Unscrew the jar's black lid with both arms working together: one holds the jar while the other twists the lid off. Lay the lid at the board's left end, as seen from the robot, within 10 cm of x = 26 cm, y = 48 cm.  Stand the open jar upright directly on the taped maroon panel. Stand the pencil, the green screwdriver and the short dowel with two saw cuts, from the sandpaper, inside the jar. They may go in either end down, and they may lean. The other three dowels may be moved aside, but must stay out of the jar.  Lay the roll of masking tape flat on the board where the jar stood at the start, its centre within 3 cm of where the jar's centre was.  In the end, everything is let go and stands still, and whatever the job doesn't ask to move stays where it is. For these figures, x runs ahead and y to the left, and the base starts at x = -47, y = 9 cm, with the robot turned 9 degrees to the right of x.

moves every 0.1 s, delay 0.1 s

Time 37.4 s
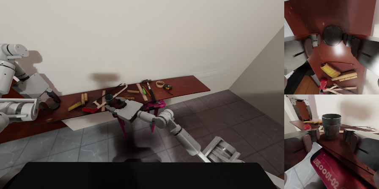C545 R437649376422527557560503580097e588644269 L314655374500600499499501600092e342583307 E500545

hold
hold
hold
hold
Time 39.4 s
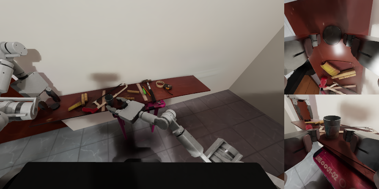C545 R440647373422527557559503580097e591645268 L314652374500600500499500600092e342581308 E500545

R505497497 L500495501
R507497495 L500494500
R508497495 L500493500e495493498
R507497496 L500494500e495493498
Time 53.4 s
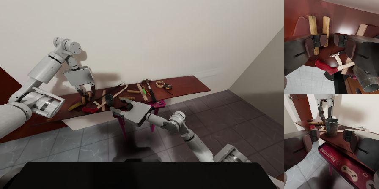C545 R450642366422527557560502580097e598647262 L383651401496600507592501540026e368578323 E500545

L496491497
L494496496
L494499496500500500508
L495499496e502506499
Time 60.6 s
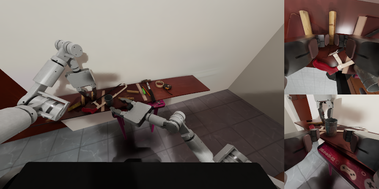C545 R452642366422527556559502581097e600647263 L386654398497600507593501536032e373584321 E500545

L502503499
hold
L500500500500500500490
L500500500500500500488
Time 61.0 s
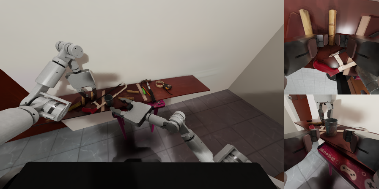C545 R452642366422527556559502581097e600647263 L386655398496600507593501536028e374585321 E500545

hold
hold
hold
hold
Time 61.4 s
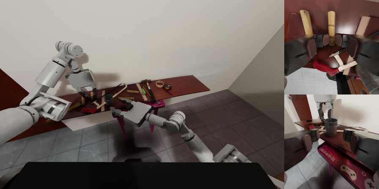C545 R452642366422527556559502581097e600647263 L386655398496600507593501536019e374585321 E500545

L500500500500500500505
hold
hold
hold
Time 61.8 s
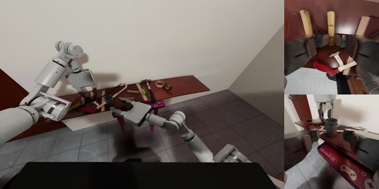C545 R452642366422527556559502581097e600647263 L386655398496600507593501536019e374585321 E500545

hold
L500492501
L503489499
L501484500
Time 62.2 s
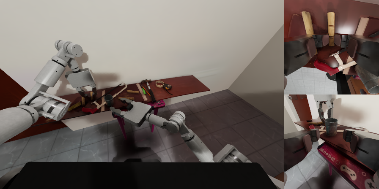C545 R452642366422527556559502581097e600647263 L385653398496600507593501536019e374584321 E500545

L501485500
L500486500
L500486501
L500485501
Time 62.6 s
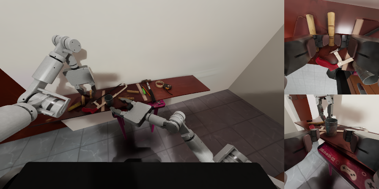C545 R452642366422527556559502581097e600647263 L386647398496600507593501536019e375580323 E500545

L500486500
L500492500
L500498500
hold
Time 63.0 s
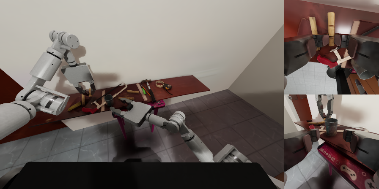C545 R452642366422527556559502581097e600647263 L386643398496600507593501536019e375577323 E500545

hold
L503499500500499499500e501501500
L509498499501497496500e502503500
L518495499501494492500e504505499
L527494497500490488500e507506500
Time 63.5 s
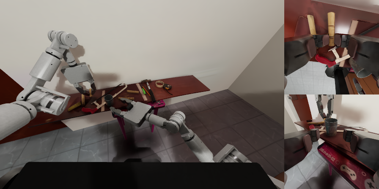C545 R452642366422527556559502581097e600647263 L388642397500600507592497539019e376578323 E500545

L534491496500488485500e509508499
L538488495499486482500e510511499
L541485494498484479500e512512498
L543482493496482476500e514513498
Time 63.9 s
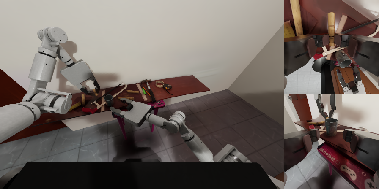C545 R452642366422527556559502581097e600647263 L403638395522597508579477556019e379582323 E500545

L542480492495481474500e516514497
L540478491493481474500e518515496
L536478490491481473500e519515496
L533478489489481473500e521515495
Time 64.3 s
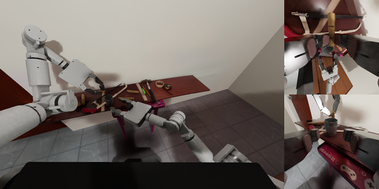C545 R452642366422527556559502581097e600647263 L419629392554583511547459578019e386589321 E500545

L529479489488482473500e522515495
L524480489487483473500e522514494
L520483488486484474500e522513494
L517485488486485476500e522513494
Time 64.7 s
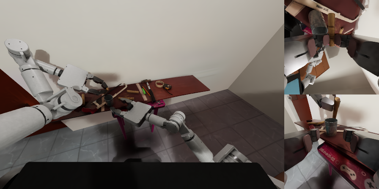C545 R452642366422527556559502581097e600647263 L430622387577562515513463592019e394594319 E500545

L514488489486487478500e520511494
L512491490487489480500e518508494
L509492491489491483500e516507495
L507494492491493486500e513505496
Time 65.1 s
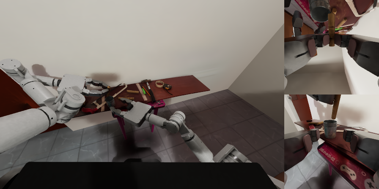C545 R452642366422527556559502581097e600647263 L436616382591536522482486597019e403599317 E500545

L504496494493495490500e509503497
L502498497496498494500e505502498
Le501500500
hold
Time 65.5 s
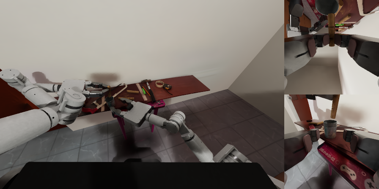C545 R452642366422527556559502581097e600647263 L438615380593526524476497597019e406600316 E500545

hold
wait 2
R500499500500500500460 L504500495
R500499500500500500460 L509501491
R500500500500500500483 L508500493500499500500
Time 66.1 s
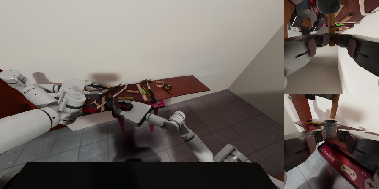C545 R452642366422527556559502581053e600647263 L439615379593526524476497597019e407600315 E500545

R500500500500500500476 L508500493
R500500500500500500508 L509501491e508512492
L508501493e504513492
L502507496
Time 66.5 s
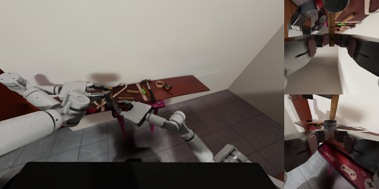C545 R452642366422527556559502581031e600647263 L442615375593526525475497597019e411603313 E500545

L499509499
L498512499
L498513499
L497514499
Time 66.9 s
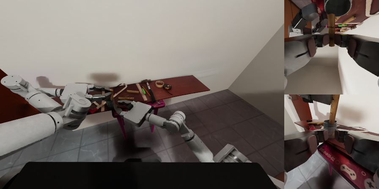C545 R452642366422527556559502581033e600647263 L443619375593526525475497597019e411606311 E500545

L498511499e493513492
L498510500e493514492
L497514499
L497515499
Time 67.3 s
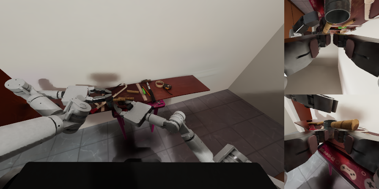C545 R452642366422527556559502581032e600647263 L442624375593526525475497597019e409611309 E500545

L498511499
L498510499
L498511499
L499508499
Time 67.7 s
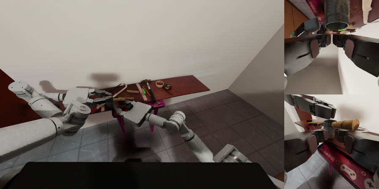C545 R452642366422527556559502581033e600647263 L441629374593526525475497597018e408614307 E500545

L499504500e496507495
L499503500e495507495
L500503499
hold
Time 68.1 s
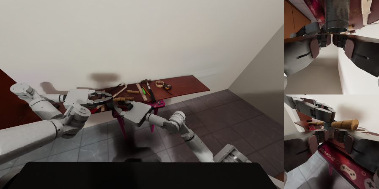C545 R452642366422527556559502581032e600647263 L440631374593526525475497597018e406616305 E500545

L500500500499500500529
L499500500499500500528
L500500500500500500509
hold
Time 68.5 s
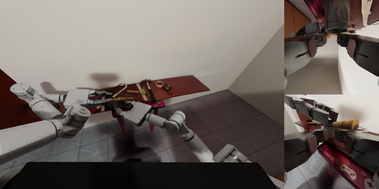C545 R452642366422527556559502581033e600647263 L440631374593526525475498597044e406616305 E500545

L500500500500500500505
hold
hold
hold
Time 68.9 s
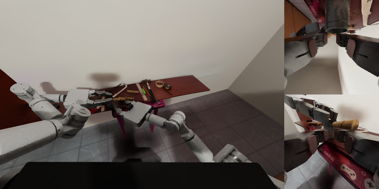C545 R452642366422527556559502581031e600647263 L440631374593526525475498597044e406616305 E500545

hold
hold
hold
hold
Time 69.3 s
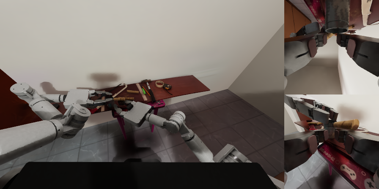C545 R452642366422527556559502581033e600647263 L440631374593526525475498597045e406616305 E500545

hold
hold
hold
hold
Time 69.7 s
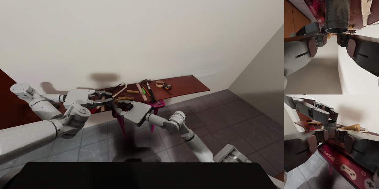C545 R452642366422527556559502581031e600647263 L440631374593526525475498597046e406616305 E500545

hold
L500499500500500500505
hold
hold
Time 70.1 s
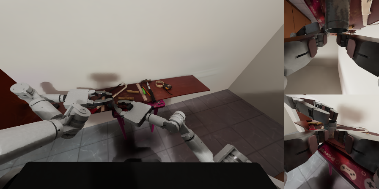C545 R452642366422527556559502581032e600647263 L440631374593526525475498597044e406616305 E500545

L500500500500500500505
hold
hold
L500500500500500500505
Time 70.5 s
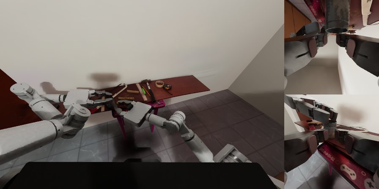C545 R452642366422527556559502581032e600647263 L440631374593526525475498597045e406616305 E500545

hold
hold
L500499500500500500507
hold
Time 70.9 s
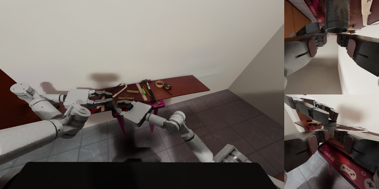C545 R452642366422527556559502581032e600647263 L440631374593526525475498597047e406616305 E500545

hold
L500500500500500500505
hold
hold
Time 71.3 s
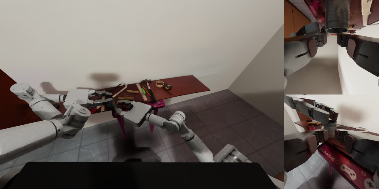C545 R452642366422527556559502581033e600647263 L440631374593526525475498597044e406616305 E500545

L500500500500500500505
hold
hold
hold
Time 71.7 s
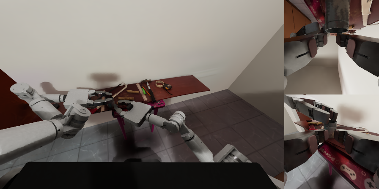C545 R452642366422527556559502581032e600647263 L440631374593526525475498597044e406616305 E500545

hold
hold
hold
hold
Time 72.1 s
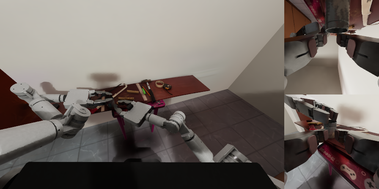C545 R452642366422527556559502581033e600647263 L440631374593526525475498597045e406616305 E500545

hold
hold
L497497499
L493494498
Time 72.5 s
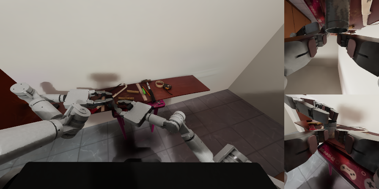C545 R452642366422527556559502581031e600647263 L440631374593526525475498597046e406616305 E500545

L492494498
L493495498500500500505
L494495499
L494495499
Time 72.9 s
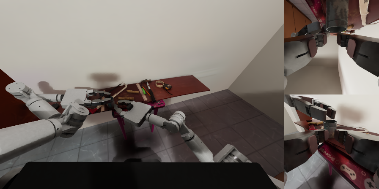C545 R452642366422527556559502581033e600647263 L437629373593526525475498597044e404615306 E500545

L495496499500500500506e493503498
L496497499e493504497
L496499498
L496497499500500501505
